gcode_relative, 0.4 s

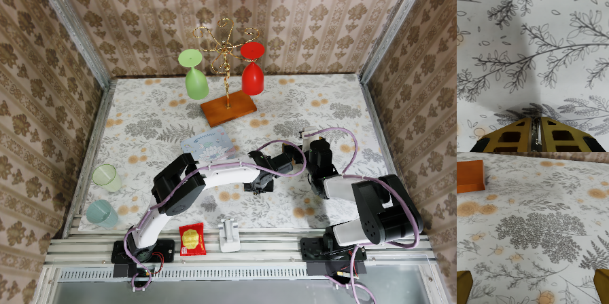R 358 -234 81, 89 12 -43, 16 -99 4, 89. L 220 -73 13, 24 -1 -97, -8 -100 -1, 4. Camera -165 6 938, 49 2 -87, -1 -100 -3

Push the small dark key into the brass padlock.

T1 G91 G1 X-30.3 Y31.0 Z7.2 A-6.9 B-1.2 C4.9 S67.0
T2 G91 G1 X6.9 Y5.7 Z18.3 A-1.2 B4.3 C3.5 S0.0
